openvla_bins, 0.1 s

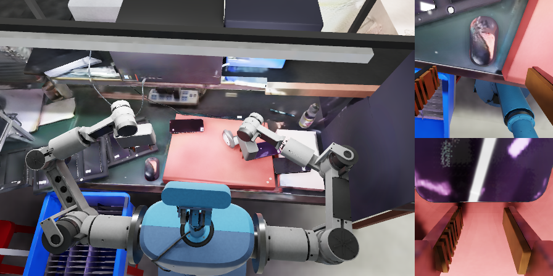R 170 74 1193, -4 49 87, 24 85 -47, 30. L -273 44 1043, 0 47 88, 99 -12 6, 64. Camera 1151, 0 -48 -88

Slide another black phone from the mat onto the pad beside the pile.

132 127 129 128 131 129 109 128 128 128 128 128 128 235
